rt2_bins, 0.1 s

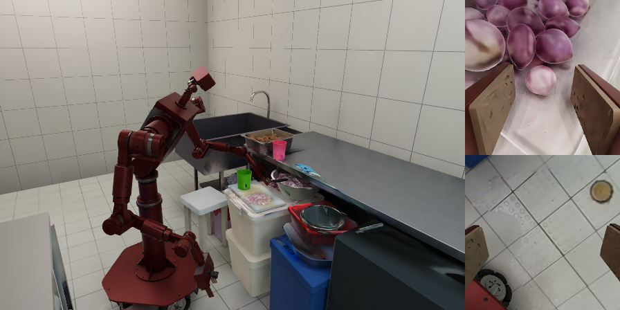R 430 -398 -139, 33 2 -94, 0 -100 -3, 74. L 676 420 22, 66 -31 -69, -43 -90 0, 34. Base. Head 32 58. Camera 644 -1482 908, -11 93 -34, 99 11 0

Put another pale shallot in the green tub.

0 128 128 128 128 128 128 0 131 127 127 128 128 128 141 128 128 128 128 128
